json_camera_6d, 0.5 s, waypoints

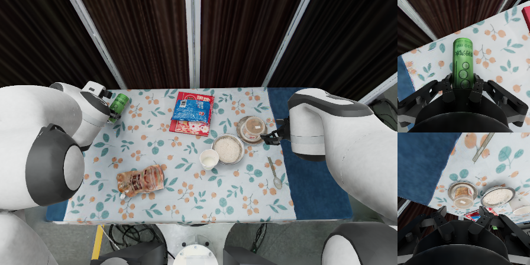R 273 -14 826, -38 -7 92, -75 60 -27, 85. L -379 -82 950, 13 9 99, 91 38 -15, 52. Camera 878, 1 -39 -92
{"right": {"position": [0.273, -0.014, 0.826], "rotation": [0.536, 0.795, 0.284, -0.752, 0.602, -0.268], "gripper": 0.085}, "left": {"position": [-0.379, -0.082, 0.950], "rotation": [0.386, -0.922, 0.037, 0.914, 0.377, -0.151], "gripper": 0.052}}

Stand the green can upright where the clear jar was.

{"right": {"position": [0.273, -0.014, 0.826], "rotation": [0.536, 0.795, 0.284, -0.752, 0.602, -0.268], "gripper": 0.085}, "left": {"position": [-0.369, -0.101, 0.881], "rotation": [0.538, -0.801, 0.262, 0.841, 0.532, -0.098], "gripper": 0.012}}
